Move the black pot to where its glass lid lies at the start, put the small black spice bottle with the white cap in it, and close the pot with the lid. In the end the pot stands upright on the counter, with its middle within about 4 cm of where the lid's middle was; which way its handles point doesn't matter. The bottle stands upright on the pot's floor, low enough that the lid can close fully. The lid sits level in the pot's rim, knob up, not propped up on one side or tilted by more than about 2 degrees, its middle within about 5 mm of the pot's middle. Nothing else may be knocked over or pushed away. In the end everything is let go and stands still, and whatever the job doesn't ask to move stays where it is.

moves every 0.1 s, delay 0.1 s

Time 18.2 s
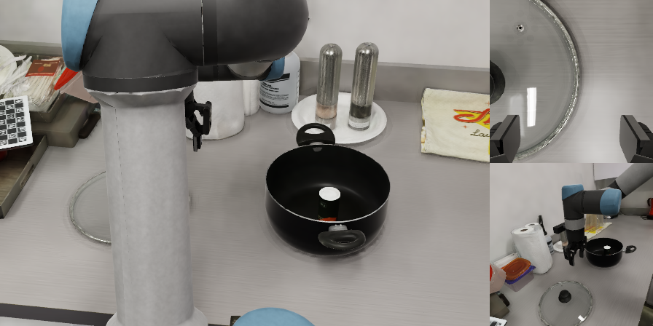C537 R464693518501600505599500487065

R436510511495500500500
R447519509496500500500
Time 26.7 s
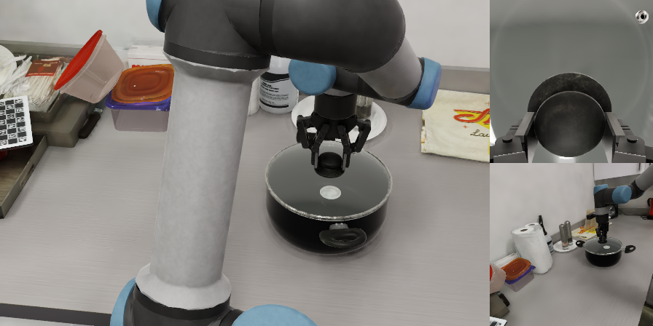C537 R539697510500600495599500487042

R499500500499499500540
R499500500499500500540
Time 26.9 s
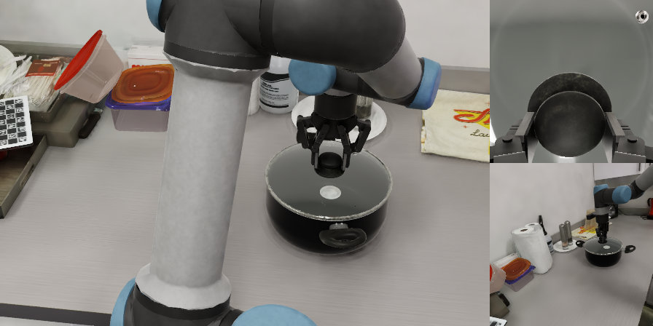C537 R539698510500600495599500487045

R499500500500500501537
R499496500500500501525
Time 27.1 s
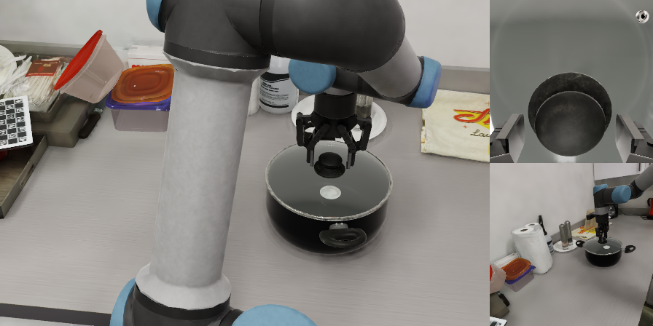C537 R539697510500600495599500487065

R499491500500500500514
R500476500
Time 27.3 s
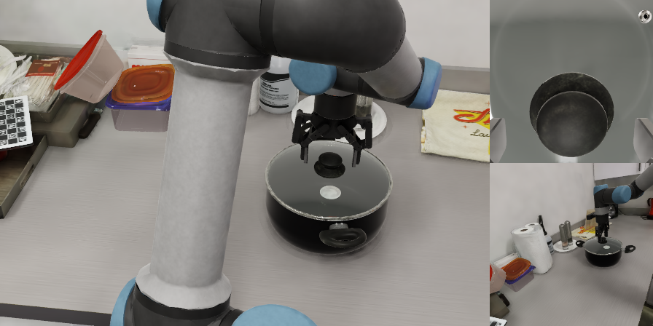C537 R539697510499600495599500487084

R500465500502500499500
R501457501504500500500
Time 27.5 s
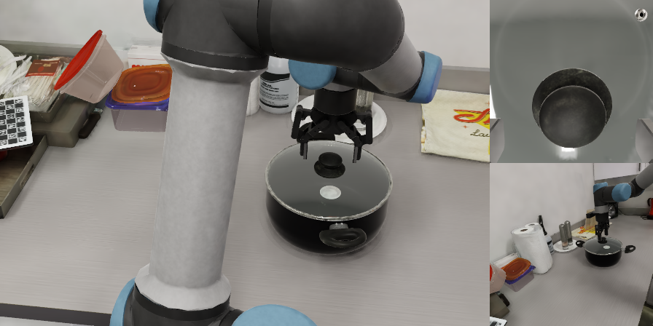C537 R539693510499600495599500487085

R501457501505500500500
R501466501504500500500
